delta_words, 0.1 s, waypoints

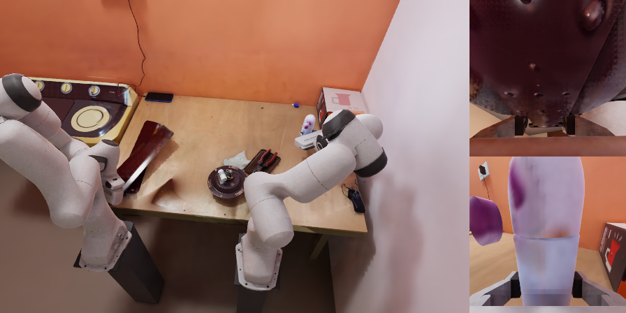R 377 1039 1038, -40 26 88, 91 1 41, 51. L -571 1098 660, -29 83 -47, 86 1 -51, 44. Camera 1138, 1 76 64, 100 -1 0

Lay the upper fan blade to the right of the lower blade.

R right 0 tipright 1 close 40 L right 4 tipaway 0 close 44
